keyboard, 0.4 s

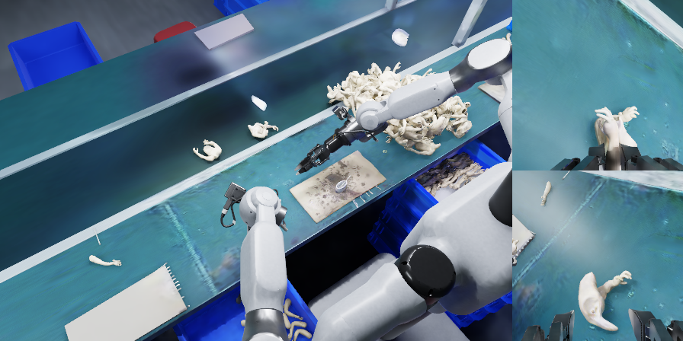R 125 1030 710, -78 48 -40, -2 62 79, 46. L -6 1004 574, -1 84 54, 47 -47 74, 12. Camera 1137, -1 82 57, 100 2 0

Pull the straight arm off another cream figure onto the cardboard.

R> d64 r55 w30 k1 e1 j1 L> x12
